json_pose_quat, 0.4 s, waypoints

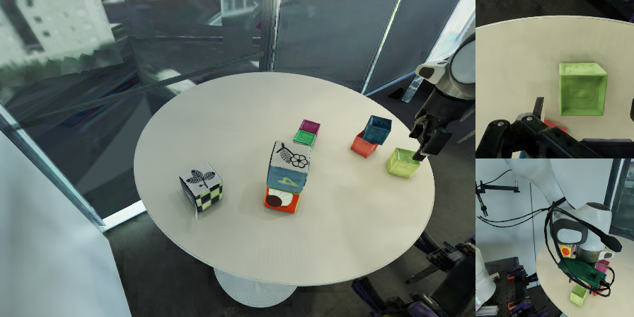R 427 -186 84, -1 0 -100, -57 82 0, 87. Camera 316 435 504, 58 -37 -72, -55 -84 -1
{"arm": {"position": [0.427, -0.186, 0.084], "rotation": [0.002, 0.301, -0.954, -0.001], "gripper": 0.087}}

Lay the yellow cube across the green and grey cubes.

{"arm": {"position": [0.426, -0.186, 0.034], "rotation": [0.001, 0.302, -0.953, 0.002]}}
